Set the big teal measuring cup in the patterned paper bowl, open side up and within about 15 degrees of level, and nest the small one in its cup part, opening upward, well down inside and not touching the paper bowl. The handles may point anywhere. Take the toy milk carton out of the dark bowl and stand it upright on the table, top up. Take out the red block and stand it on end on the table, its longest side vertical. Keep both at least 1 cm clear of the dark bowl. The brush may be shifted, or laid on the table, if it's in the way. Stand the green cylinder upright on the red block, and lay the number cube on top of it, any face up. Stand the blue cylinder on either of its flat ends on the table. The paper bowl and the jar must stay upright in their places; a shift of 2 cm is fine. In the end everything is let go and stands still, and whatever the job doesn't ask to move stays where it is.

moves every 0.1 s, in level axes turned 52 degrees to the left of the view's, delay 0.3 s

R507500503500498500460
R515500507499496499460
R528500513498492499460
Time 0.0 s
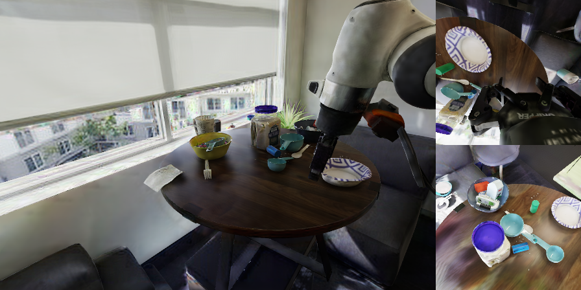C576 R411757285508597521401510494088e425667155

R539500519497489498460
R544499524497487498464
R547498527497486497475
R547498528497486497484
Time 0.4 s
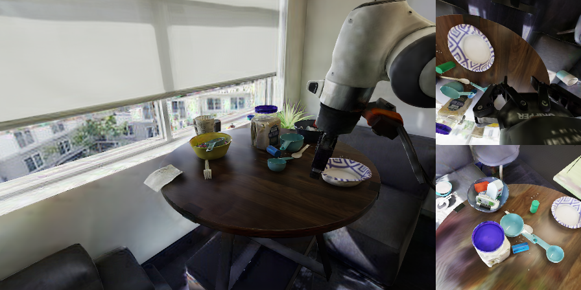C576 R414757286508598520401510490061e425667156

R547498528497485497494
R537498523497488497500
R538497523497488497500
R539497523497487497500
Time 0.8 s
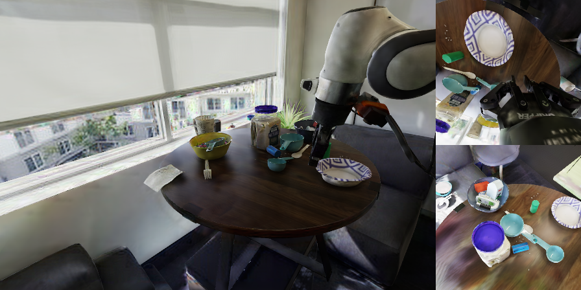C576 R427757291507598519403511477030e427666161

R544496524496486497500
R538497521496489497500
R540497521496489497500
R541498522496488497500
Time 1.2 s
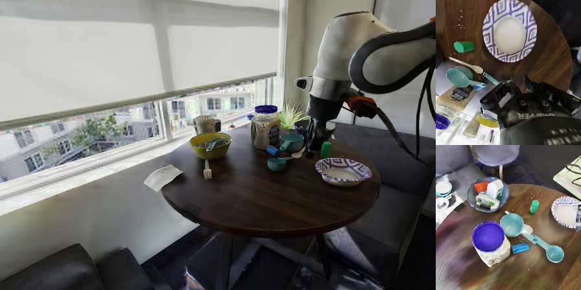C576 R438757297507598518407513465030e430667168

R545497524495486497500
R539497520496489497500
R540497521496488497500
R540498522495487497500
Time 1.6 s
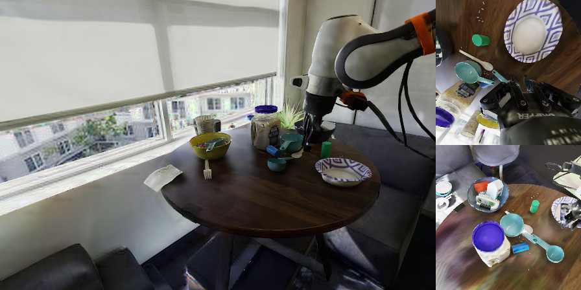C576 R449757302507598516412514455030e432667174

R544497524495486497500
R538497521496489498500
R537498521496490498500
R533498519496490498500
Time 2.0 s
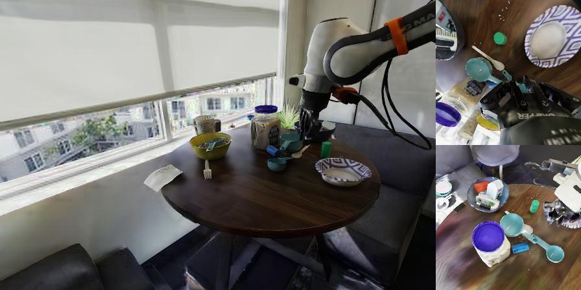C576 R460757307508599515418515444030e434669181

R530497518496490498500
R527497516497492499500
R524497514497493499500
R520497511498494499500
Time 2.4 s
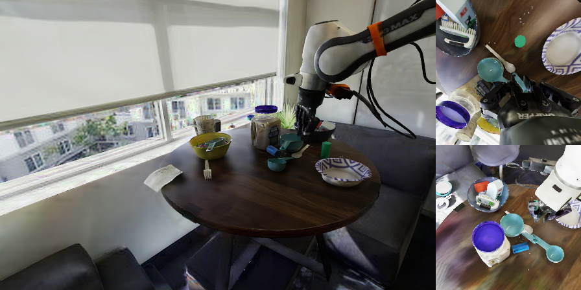C576 R470757312509599513425515436030e437671188

R516497510498495500500
R514497508498496500500
R513497507498496500500
R513497507498496500500
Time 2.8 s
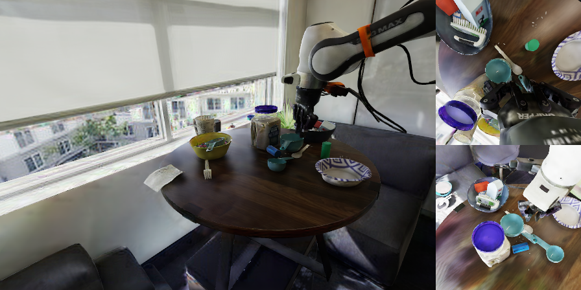C576 R476758315509599512429515431030e439673192

R513497507498496500500
R511497506498497500500
R508497505
R506497504
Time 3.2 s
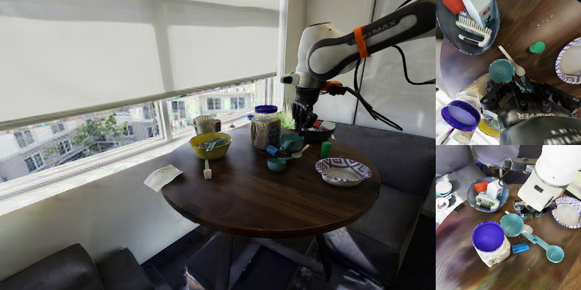C576 R479757316510599511432515429030e440674194

R505497502
R504497502
R504497501
R503498501
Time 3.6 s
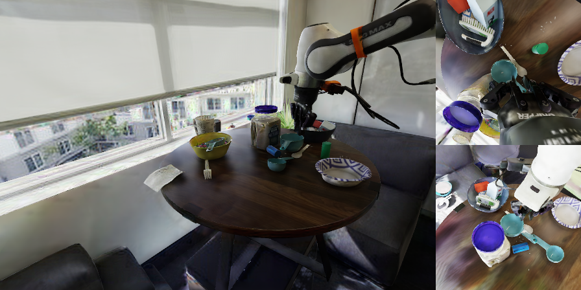C576 R481757317510599511433514427030e441675196

hold
hold
hold
hold
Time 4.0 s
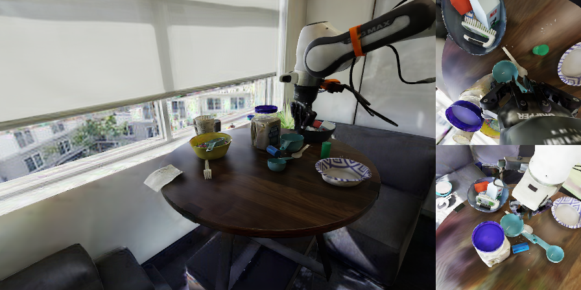C576 R482757318510599510433514427030e441675197

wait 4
R498504500
R498508500
R498517500
R499523501
R499526501
R499521502
R500518502
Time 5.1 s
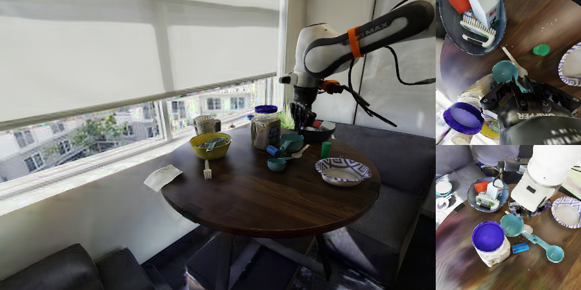C576 R482758318509599509433513427030e441676198

R500515502
R500513502503500499500
R501513501503500499500
R501513501
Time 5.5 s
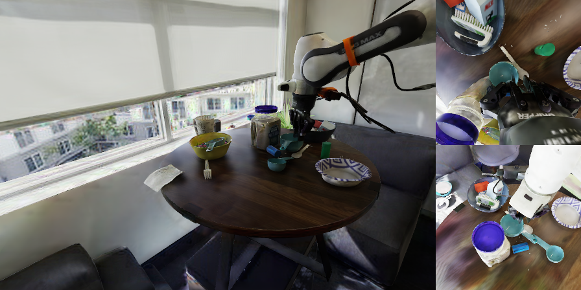C576 R482764318509599508433511426030e442677199

R501511501
R501511501
R501511501
R501509500
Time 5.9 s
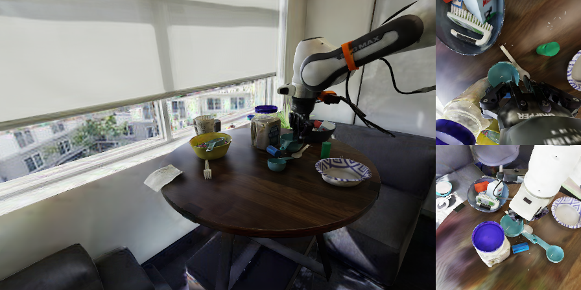C576 R482767319509599508433512426030e442677200

R501507500
R501505500
R501503500
R501503500
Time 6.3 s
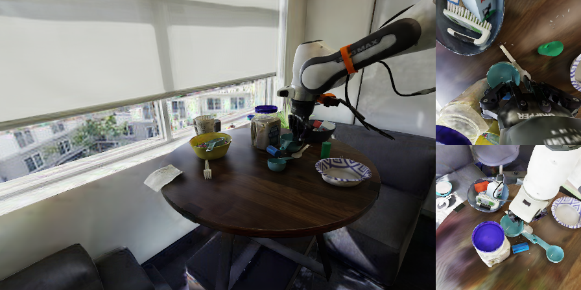C576 R482769319509599508433512426030e442678201

R501503500
R501503499
R500502498
R500500497
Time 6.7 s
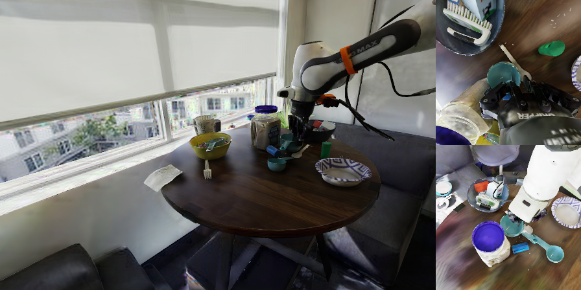C576 R482769319509599509433513426030e442678201

R499498497
R499496497
R499496497
R499497498
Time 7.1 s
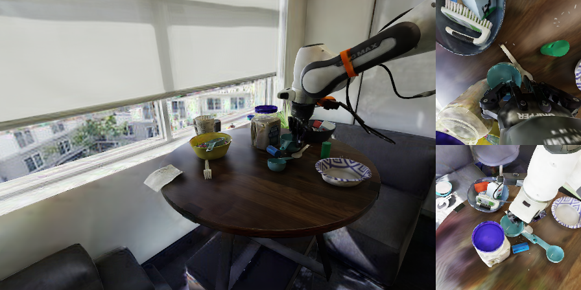C576 R482771319509599510433514427030e442678201

hold
hold
hold
hold
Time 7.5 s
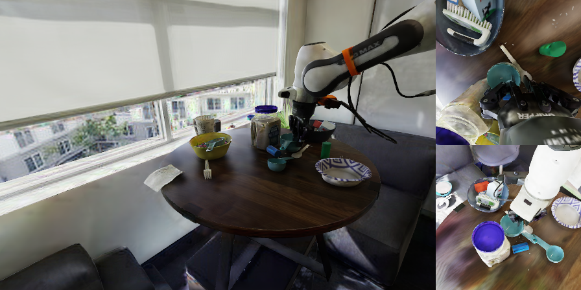C576 R482770319509599511434514427030e442677200

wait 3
R500500501500500500470
R501500501500500500470
R501500501500500500472
R501500501500500500483
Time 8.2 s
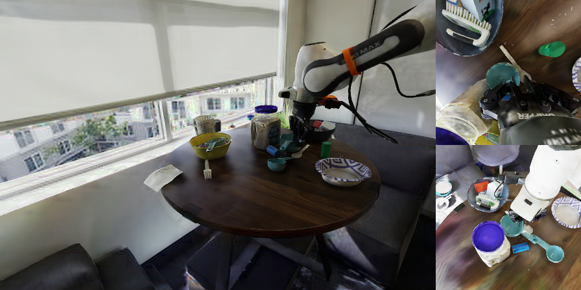C576 R482770319509599511433514427029e442677199

R501500501500500500493
R501501501500500500495
hold
hold
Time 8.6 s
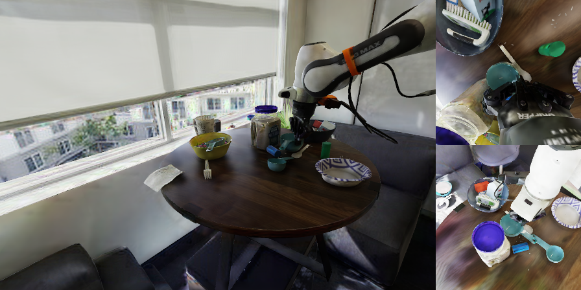C576 R482770319509599511433514427005e442677199

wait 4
R503495500
R505489499
R503473491
R499458484
R485447469
R472442456
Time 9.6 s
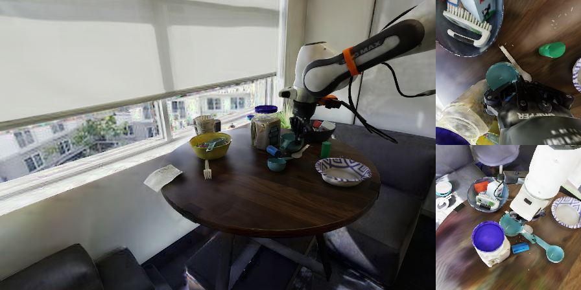C576 R483769319509599511433514427005e442677199

R465452449
R461466445
R462479444
R470490454
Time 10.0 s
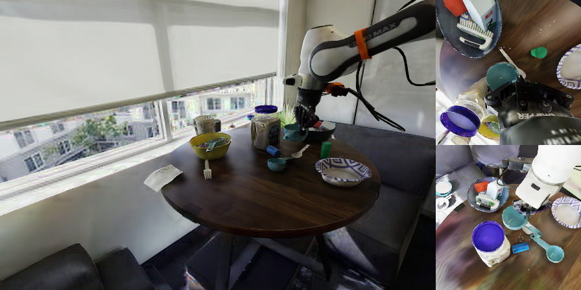C576 R481757314510599511433515427005e440673192

R471495455
R470497454
R467497452
R472496458
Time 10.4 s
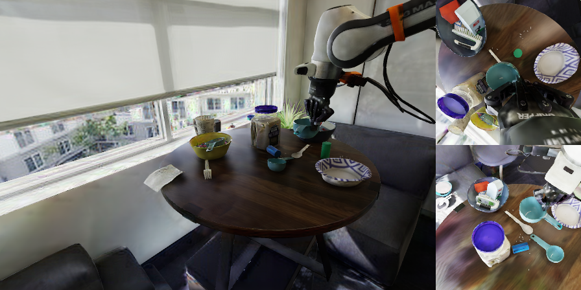C576 R471750302509599511433515427005e435669179

R471497457
R471499455
R468502453
R473501459
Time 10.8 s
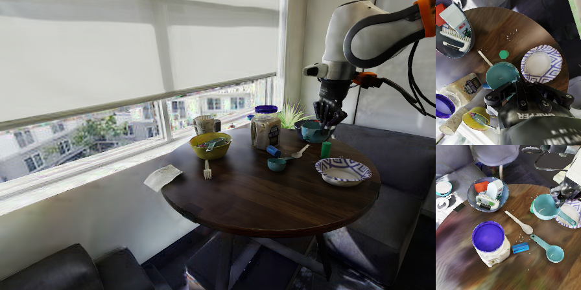C576 R464750292509599510433514427005e432667169

R472503460
R474504462
R475505464
R477504468
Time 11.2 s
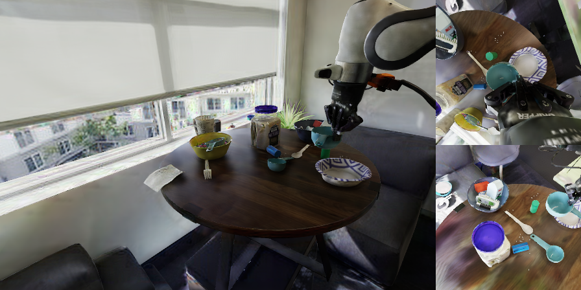C576 R457751282510599509433513427005e429667158

R482502477
R485504482
R487505486503500502496
R488507489503500502496
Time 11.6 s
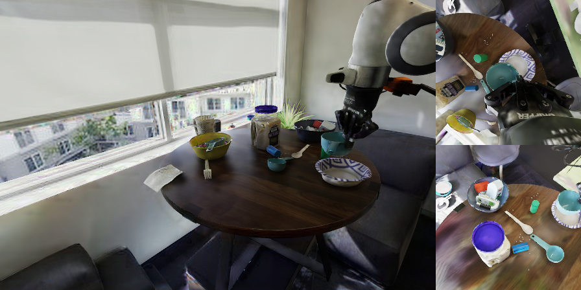C576 R451752273511599509434513426005e427667150

R488507490503500502496
R488506491502500502496
R489503493502500502496
R490504495503500502496
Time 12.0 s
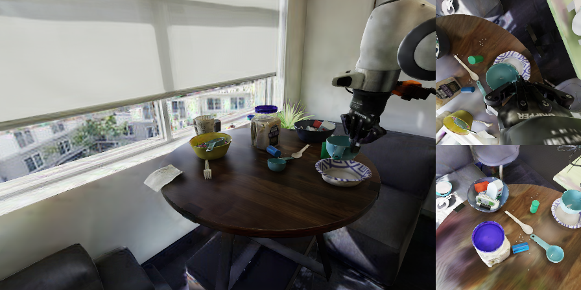C576 R449755269511599509434514427005e426668146

R492505497503500502496
R492504498503500502496
R493502498503500502496
R493500499503499502496
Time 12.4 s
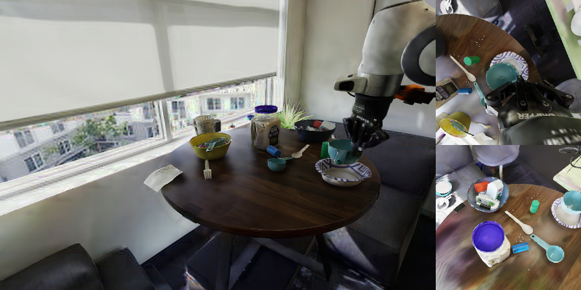C576 R448757268511599508433514427005e425668145

R493498499503499502496
R493497499503499502496
R493497499503500502496
R493497498502500502496
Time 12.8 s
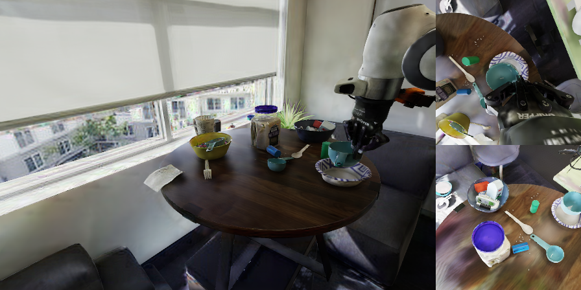C576 R448758268511599509433514427005e425668145

R495498498
R498499499
hold
hold
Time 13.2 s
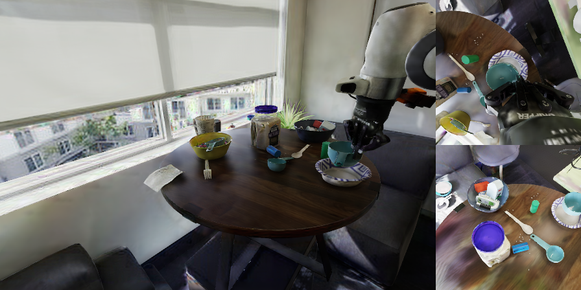C576 R446758268510599510434515427005e425669143

R501502501
hold
hold
hold
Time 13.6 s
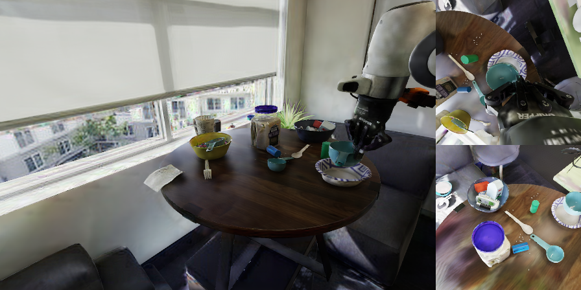C576 R446757267510599511433515427005e425669142

hold
hold
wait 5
R500498501
R500498501
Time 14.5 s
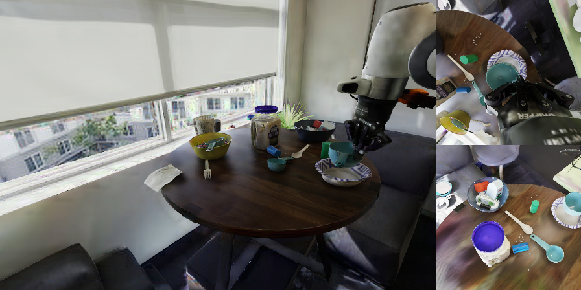C576 R446758267509599511433514427005e425669143

R500498501
R500498501
R500500501
R500503501
R500509500
R500514500
R500519499
R500522498
R500519497
R501517496
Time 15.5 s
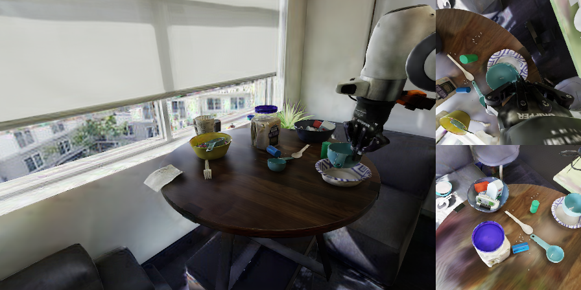C576 R446759268509599511433514427005e426668144

R501514496
R501513496
R501511496
R501511497
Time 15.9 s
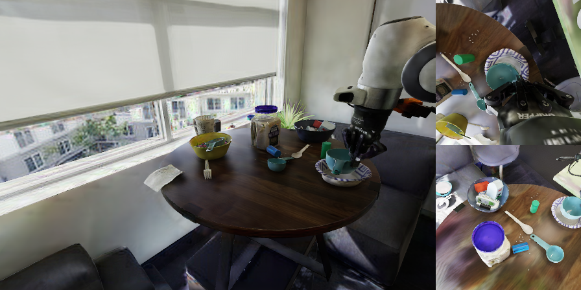C576 R446764268509599510433514427005e426668146

R501511497
R501510497
R502509497
R502507496
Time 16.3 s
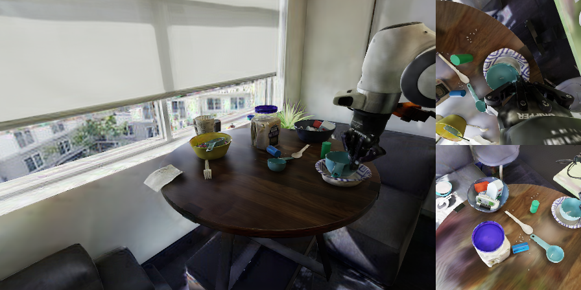C576 R446766268509599511434514427005e426668146

R502506496
R502505496
R502504496
R502504496
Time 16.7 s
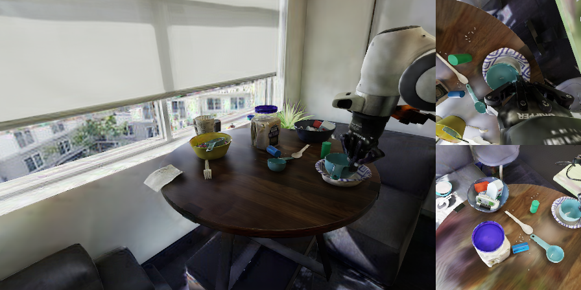C576 R446767269509599511434514426005e426668147

R502503496
R502502496
R502500497
R502499498
R502498498
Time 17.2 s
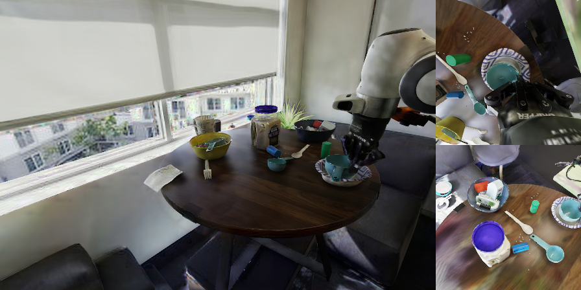C576 R446769268508599510434513426005e426668147

R501498499
R501498499
hold
hold
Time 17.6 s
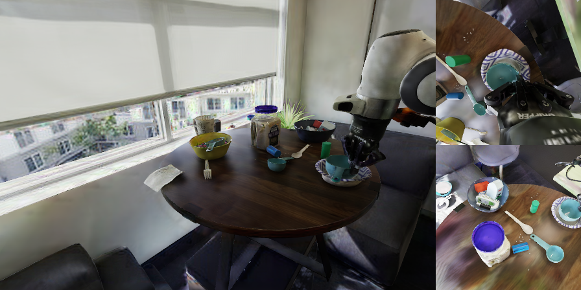C576 R446769268509599510433514427005e426668147

hold
hold
hold
hold
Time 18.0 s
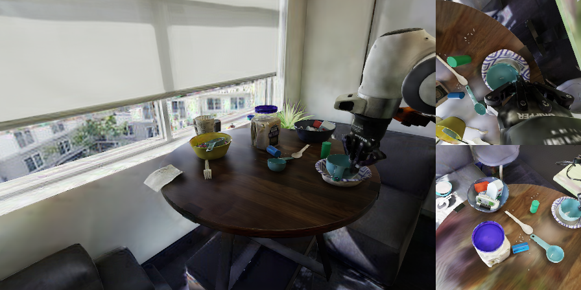C576 R446768268509599511433514427005e426668146

R500500500500500500516
R500500500500500500516
R500500500500500500515
R500500500500500500506
hold
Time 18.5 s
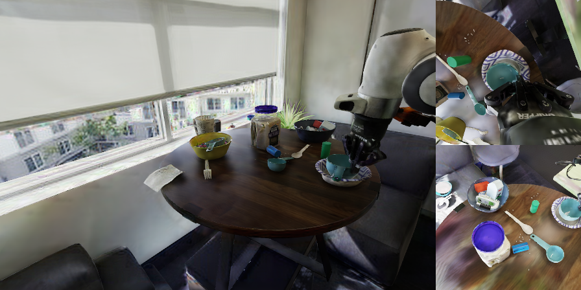C576 R446768268509599511433514427009e426668146

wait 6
R499493500
R499487499
R500477506499497500500
R502469514497495499500
R506474527494490498500
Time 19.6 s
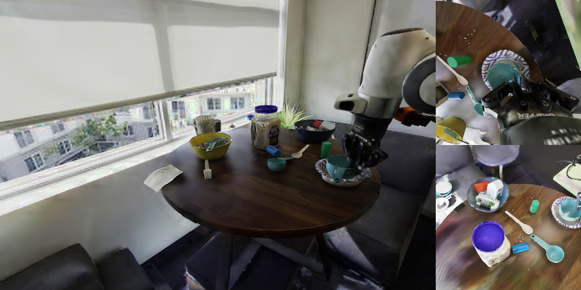C576 R446768268510599511433515427020e426668146

R509483539492486497500
R511494548491484496500
R509503540491488498500
R509508543490487498500
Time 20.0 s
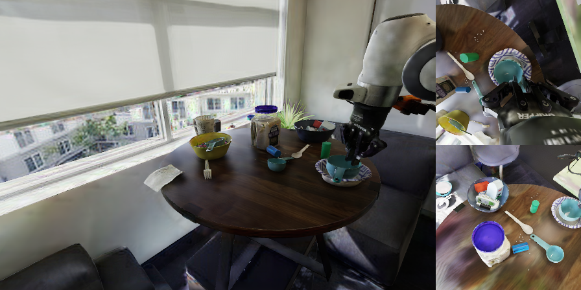C576 R448761271511599512437517424020e426668147

R510509546490486497500
R512507551490484496500
R510506544491487497500
R509507546490486497500
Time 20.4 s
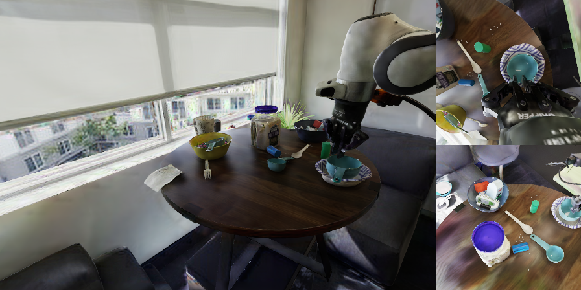C576 R451760281514599509447516417020e429667159

R510508548490485497500
R511507552489484496500
R508507545490486497500
R507509545491487497500
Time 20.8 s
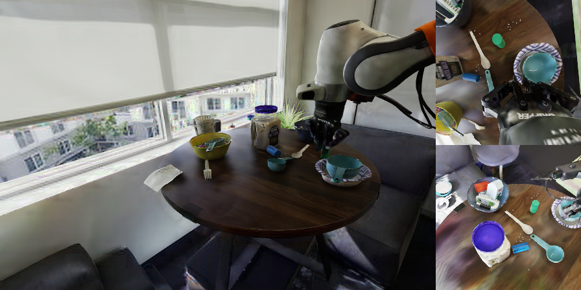C576 R454761292518598506458513410020e431667172

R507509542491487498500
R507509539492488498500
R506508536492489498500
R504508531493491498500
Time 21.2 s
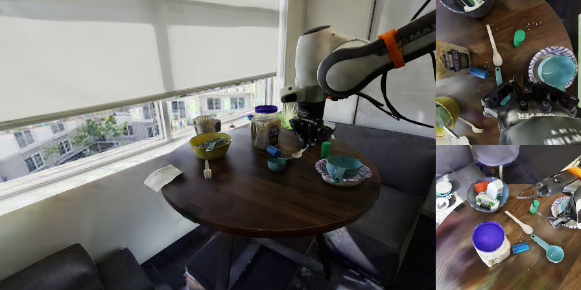C576 R458762304521598503471509405020e434670185

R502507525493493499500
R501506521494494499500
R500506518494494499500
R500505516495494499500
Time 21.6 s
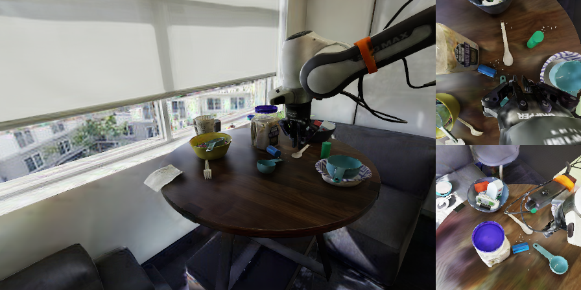C576 R460763312523597501480506402020e435673194

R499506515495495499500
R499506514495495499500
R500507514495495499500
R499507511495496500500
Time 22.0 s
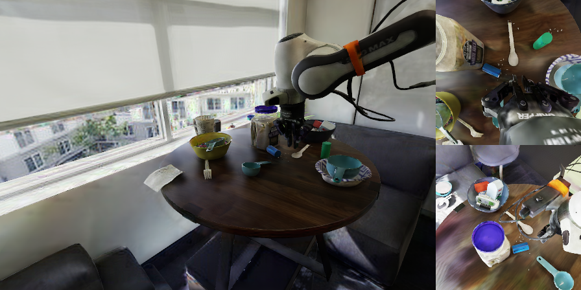C576 R462764316525597500484504401020e436676198

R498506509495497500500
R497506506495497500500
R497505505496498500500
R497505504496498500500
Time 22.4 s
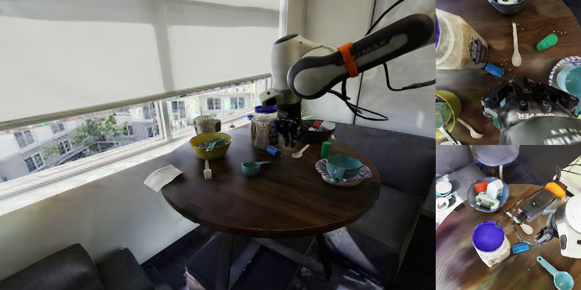C576 R462764319525597500486504401020e436677201

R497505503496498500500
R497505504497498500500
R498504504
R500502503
